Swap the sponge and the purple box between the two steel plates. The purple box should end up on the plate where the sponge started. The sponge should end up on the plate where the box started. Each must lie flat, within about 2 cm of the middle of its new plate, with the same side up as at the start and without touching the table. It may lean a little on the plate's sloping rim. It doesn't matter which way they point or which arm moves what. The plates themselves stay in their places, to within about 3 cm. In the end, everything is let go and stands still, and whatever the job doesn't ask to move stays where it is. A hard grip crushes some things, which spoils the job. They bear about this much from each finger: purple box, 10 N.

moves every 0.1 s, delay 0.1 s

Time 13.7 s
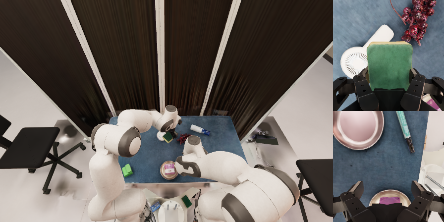C551 R543765346500600501509501400085e564622266 L507764400500600500573500432062e448636322

R535500504
R534499504
R534499504
R534499503 L510500495
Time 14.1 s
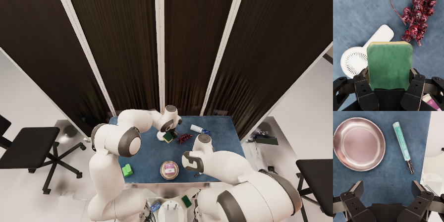C551 R556765348501600500509500400085e560623265 L507764400500600500573500432062e449636322

R534499503 L520500489
R533500503e494500507 L530500484
R532500504e508496513 L530501484
R534501505 L529501486
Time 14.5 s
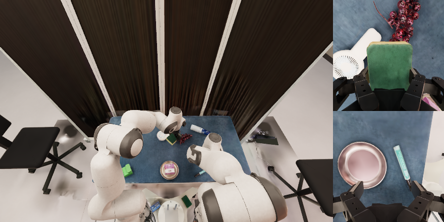C551 R569765349501600501509501400085e553623265 L518764394500600500573500432062e452636322

R535501505 L529501486
R535500505 L530501485
R533500505 L530500485
R534501505 L529501485
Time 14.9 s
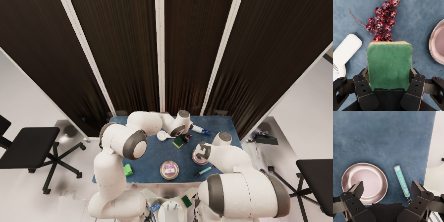C551 R586765352501600501509501400085e557622273 L532764387500600500573500432062e457638322

R534501505 L530501485
R535501505 L530501485
R535500505 L530501486
R534501505 L529501486
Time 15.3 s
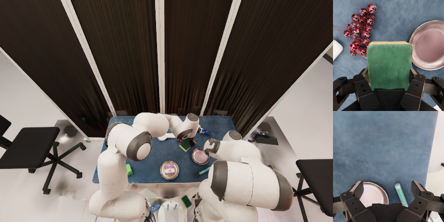C551 R598765353501600501509501400085e561621278 L543764381500600500573500432062e461639322

R534501505 L529501486
R534501505 L530501485
R534500505 L530502485
R530501504 L529507486
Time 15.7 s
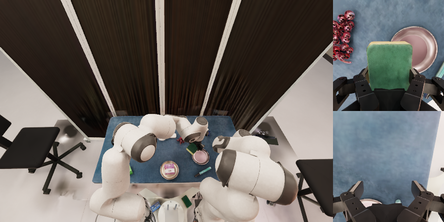C551 R613765355501600501509501400085e568621284 L556764374500600500573500432062e467642323

R527501504 L528511488
R521501503 L524519490
R518500502 L521524491
R509500501 L511517497
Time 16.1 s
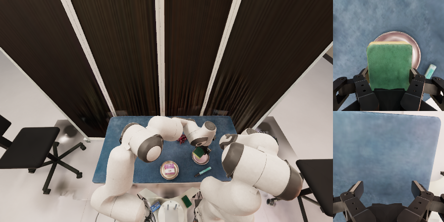C551 R622765357501600501509501400085e573622288 L566771368500600499573500432062e473646326

R506501501 L506517500
R506501501 L502517502
R507501501 L504521499
R508500500 L504519500
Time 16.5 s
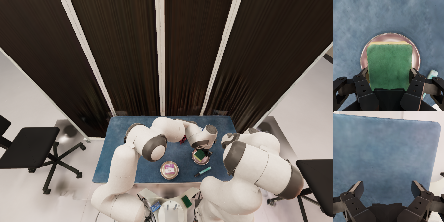C551 R625765357501600501509501400085e575622289 L568779367500600499573499432062e477651328

R505501500 L501511503
R505501500 L500510502e506503499
R505501500 L501510501
R503500500 L501507500
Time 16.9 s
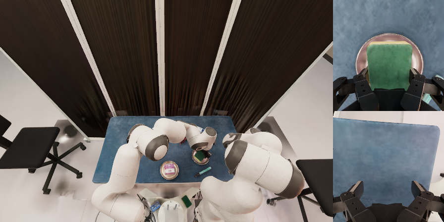C551 R627765357501600501509501400085e576622290 L568782368500600500573500432062e479653329

R503500501 L501505501
R504501501 L500506502
R506501501 L501509501
R506501500 L501509501
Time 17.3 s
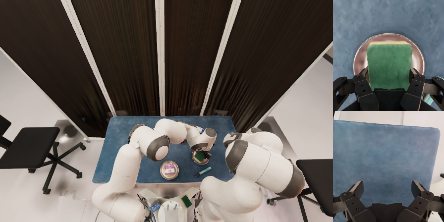C551 R628765358501600501509501400085e576622290 L568784368500600499573500432062e480654329

R503500500 L501505501
L501502501
hold
hold
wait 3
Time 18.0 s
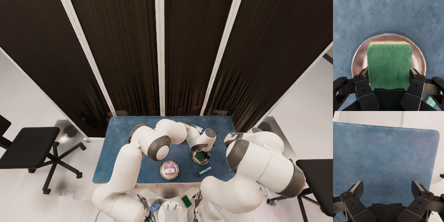C551 R629765358501600501509501400085e577622290 L568785368500600500573500432062e480655330

hold
hold
hold
L499500500500500500524
L499499500500500500524
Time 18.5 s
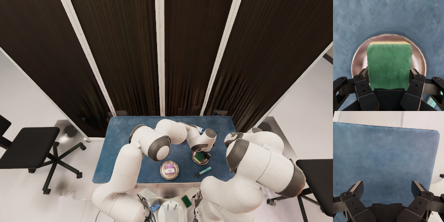C551 R629765358501600501509501400085e577622290 L568786368500600500573500432065e480655330

L500499500500500499520
L500498500500500499511
L499488500
L499478499
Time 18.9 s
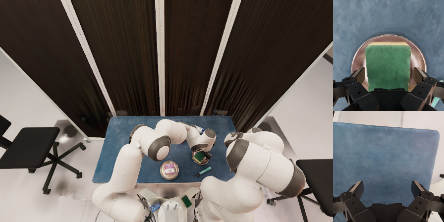C551 R629765358501600501509501400085e577622290 L569785368501600500573500432085e479653329

L499463499
L499456498
L498462498
L498472498
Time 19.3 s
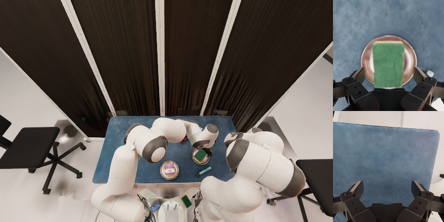C551 R629765358501600501509501400085e577622290 L569768368500600501573500432085e476647325

L499489498
L500497499
hold
hold
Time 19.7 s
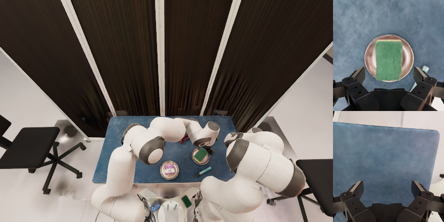C551 R629765358501600501509501400085e577622290 L568765368500600500573500432085e474645323

hold
hold
hold
hold
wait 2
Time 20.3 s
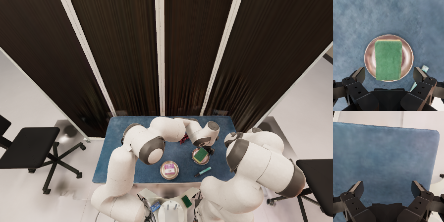C551 R629765358501600501509501400085e577622290 L568765368501600500573500432085e474645323

hold
hold
hold
hold
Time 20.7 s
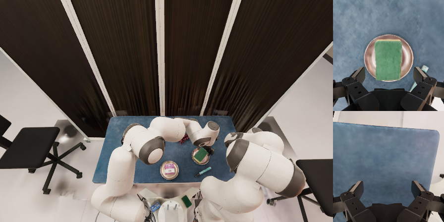C551 R629765358501600501509501400085e577622290 L568765368501600500573500432085e474645323

hold
hold
hold
hold
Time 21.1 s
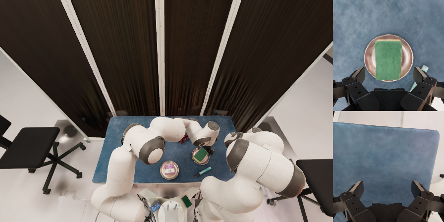C551 R629765358501600501509501400085e577622290 L568765368501600500573500432085e474645323

done
